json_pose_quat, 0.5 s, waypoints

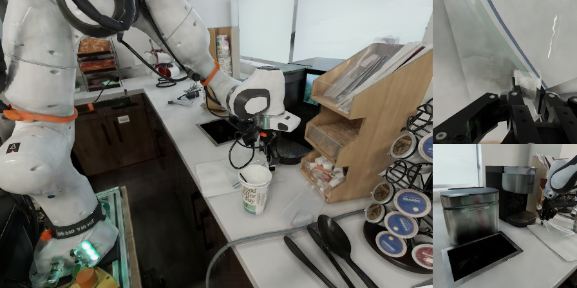R 611 -52 21, 7 -2 -100, 38 93 0, 19. Camera 196 -546 480, 34 80 -49, 90 -43 -8
{"arm": {"position": [0.611, -0.052, 0.021], "rotation": [0.038, 0.191, 0.981, -0.005], "gripper": 0.019}}

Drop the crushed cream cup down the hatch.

{"arm": {"position": [0.610, -0.052, 0.069], "rotation": [0.039, 0.191, 0.981, -0.005], "gripper": 0.000}}
